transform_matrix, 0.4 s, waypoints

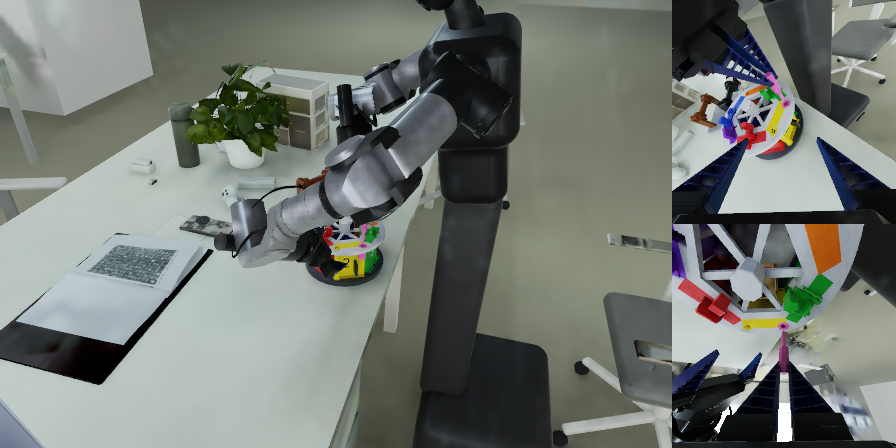R 184 173 181, -22 45 -87, -90 -44 0, 13. L 238 249 144, -37 -77 -52, -72 59 -37, 102. Camera -52 1177 834, 25 -80 -54, -96 -29 0
right matrix: 0.377 -0.900 -0.219 0.184 -0.779 -0.436 0.451 0.173 -0.501 0.000 -0.865 0.181; gripper: 0.013
left matrix: -0.593 -0.716 -0.367 0.238 -0.232 0.589 -0.774 0.249 0.771 -0.374 -0.516 0.144; gripper: 0.102

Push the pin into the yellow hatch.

right matrix: 0.376 -0.901 -0.218 0.185 -0.780 -0.435 0.450 0.172 -0.500 0.001 -0.866 0.173; gripper: 0.000
left matrix: -0.593 -0.716 -0.368 0.238 -0.231 0.590 -0.774 0.249 0.771 -0.374 -0.515 0.144; gripper: 0.103
